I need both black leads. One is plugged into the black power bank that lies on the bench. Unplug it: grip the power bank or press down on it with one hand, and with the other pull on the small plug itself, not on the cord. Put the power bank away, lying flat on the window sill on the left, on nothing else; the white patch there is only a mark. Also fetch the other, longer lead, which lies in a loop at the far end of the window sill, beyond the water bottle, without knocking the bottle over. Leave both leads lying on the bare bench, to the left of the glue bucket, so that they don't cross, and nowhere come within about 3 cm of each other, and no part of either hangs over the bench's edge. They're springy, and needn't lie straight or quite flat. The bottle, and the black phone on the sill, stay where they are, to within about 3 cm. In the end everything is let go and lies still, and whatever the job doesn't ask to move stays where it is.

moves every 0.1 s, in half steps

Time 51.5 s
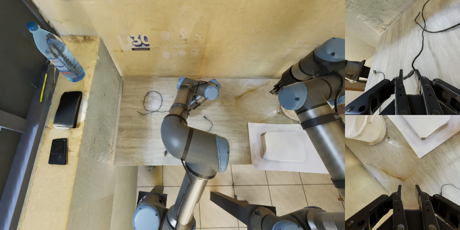C571 R632670343509599511437514424031 L516740330429553454499564577027

L538450501
L544434501
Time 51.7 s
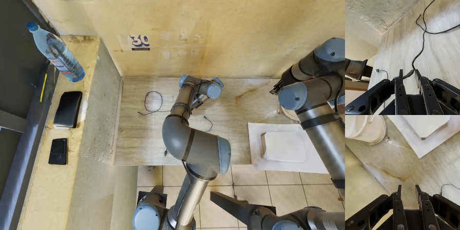C571 R632670343509599511437514424031 L519736330429553454499564577027

L542412500
L533406501
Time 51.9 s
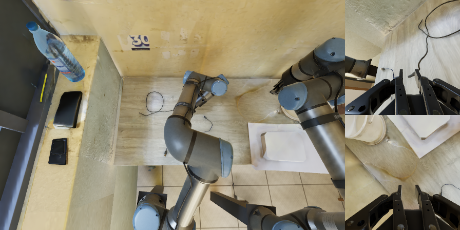C571 R632670343509599511437514424031 L523728330429553454499564577027

L521398501
L517398500
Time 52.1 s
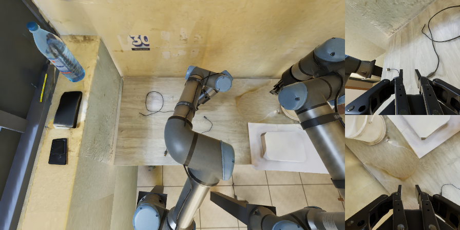C571 R632670343509599511437514424031 L525719330429553454499564577027

L511410500
L511422500
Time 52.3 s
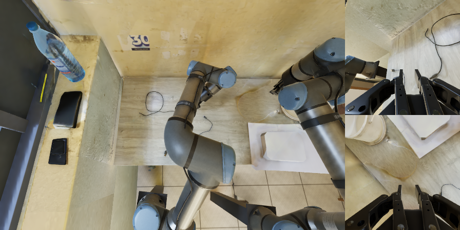C571 R632670343509599511437514424031 L526710330429553454499564577027

L506456502
L504480501
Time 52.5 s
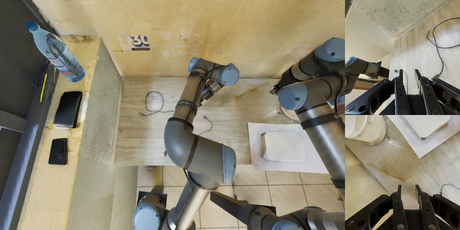C571 R632670343509599511437514424031 L526706330429553454499564577027

hold
hold
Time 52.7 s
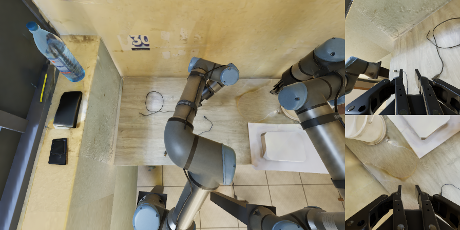C571 R632670343509599511437514424031 L526706330429553454499564577027

hold
hold
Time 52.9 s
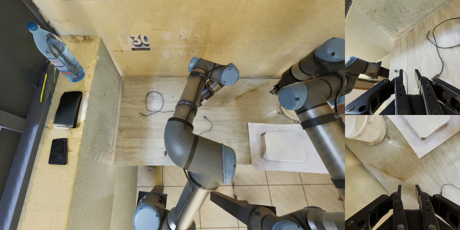C571 R632670343509599511437514424031 L526706330429553454499564577027

hold
hold
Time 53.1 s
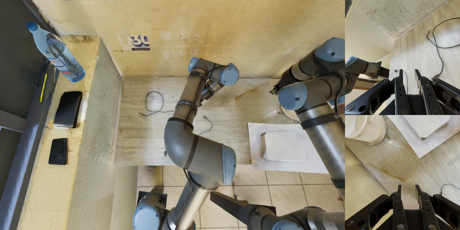C571 R632670343509599511437514424031 L526706330429553454499564577027

hold
hold
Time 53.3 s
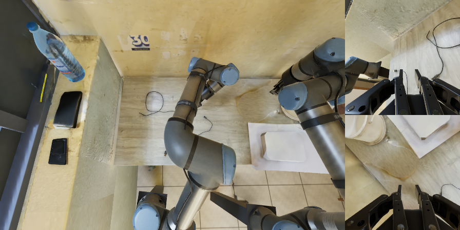C571 R632670343509599511437514424031 L526706330429553454499564577027

hold
hold
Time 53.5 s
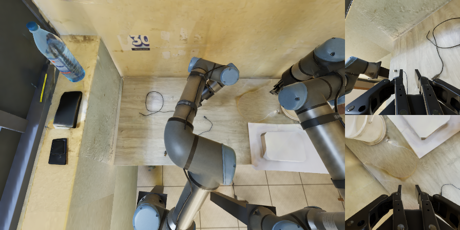C571 R632670343509599511437514424031 L526706330429554454499564577027

hold
hold
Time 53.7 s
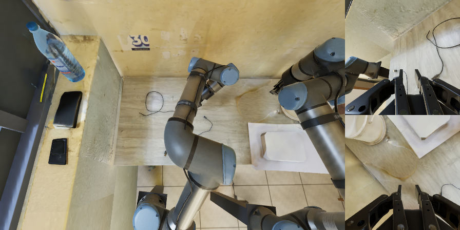C571 R632670343509599511437514424031 L526706330429554454499564577027

done
